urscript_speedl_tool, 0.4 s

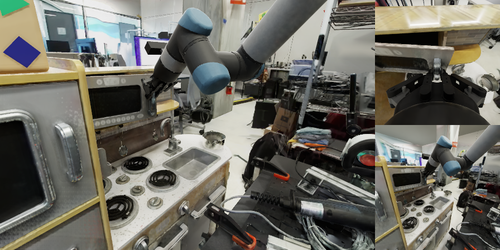R -118 131 640, -48 71 51, 72 0 69, 17. Camera 473, 1 35 94, 100 -3 0

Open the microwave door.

speedl(in_tool([-0.040, -0.013, -0.039, -0.10, 0.00, 0.10]), a=5)
rq_move(254)
